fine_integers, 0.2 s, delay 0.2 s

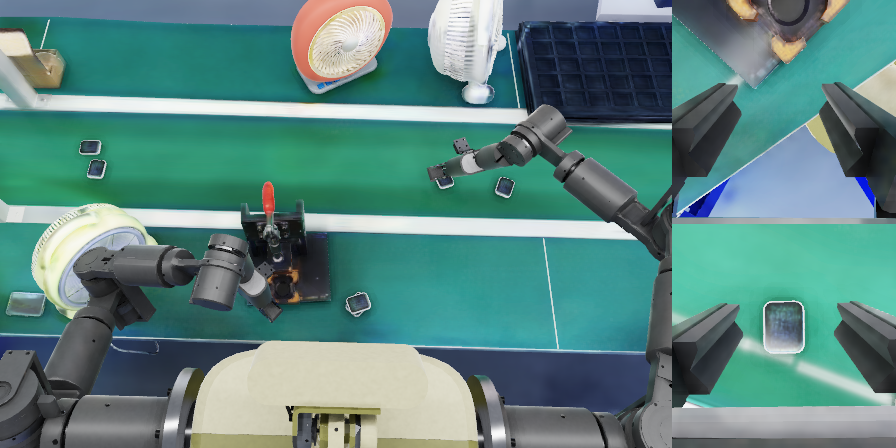R 610 -254 56, 38 14 -91, 35 -94 0, 60. L 276 160 88, 2 -1 -100, -64 -77 -1, 53. Camera -31 9 1236, 39 0 -92, 2 -100 1
61006,-25394,5627,-29550,-5275,-6328,6041,27619,16007,8759,29545,-10617,423,5251

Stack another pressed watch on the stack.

60998,-24693,2067,-29465,-5307,-6330,6246,27627,16011,8755,29548,-10612,421,5458
